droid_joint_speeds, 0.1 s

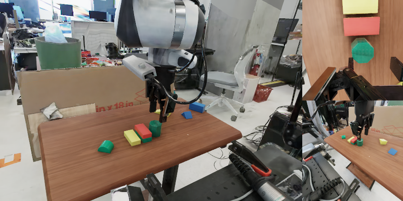R joints 32 35 -29 -123 33 152 70, 561 7 62, 3 0 -100, 100 -3 3, 58. Camera 121 301 339, 78 -47 -40, -49 -87 8

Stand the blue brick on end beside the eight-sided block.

[0.01, 0.20, -0.24, 0.23, -0.07, -0.18, 0.54, 0.30]
